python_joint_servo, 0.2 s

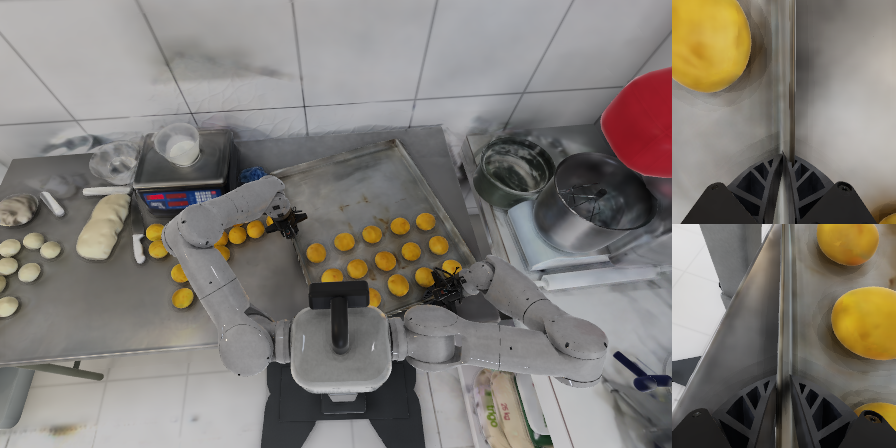R joints -51 23 14 -124 20 -27 50, 180 -288 33, -6 58 -81, 93 32 16, 8. L joints 147 62 -122 -90 -16 -32 -44, 432 165 52, -6 -13 -99, -32 94 -10, 8. Camera -164 -6 1200, 49 1 -87, -3 -100 -2
right.servo_j([-0.889, 0.404, 0.249, -2.160, 0.341, -0.475, 0.877])
right.gripper.move(0.008)
left.servo_j([2.570, 1.078, -2.122, -1.579, -0.284, -0.562, -0.763])
left.gripper.move(0.008)

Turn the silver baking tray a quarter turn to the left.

right.servo_j([-0.876, 0.393, 0.290, -2.128, 0.353, -0.473, 0.920])
right.gripper.move(0.000)
left.servo_j([2.539, 1.102, -2.131, -1.575, -0.351, -0.545, -0.816])
left.gripper.move(0.000)
